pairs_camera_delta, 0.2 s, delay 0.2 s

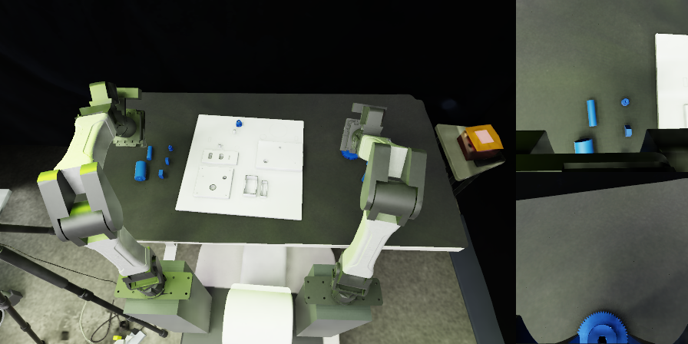R 315 -81 1034, 15 -24 96, 98 17 -11, 51. L -353 -79 933, 2 -3 100, 100 2 -2, 29. Camera 878, -1 -52 -85

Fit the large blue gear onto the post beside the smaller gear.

R: position x=+0 y=+1 z=+11 rotation rx=-1.4 ry=-0.3 rz=+0.2 grip=-1 | L: position x=+0 y=+0 z=+0 rotation rx=-0.1 ry=+0.0 rz=+0.0 grip=-1
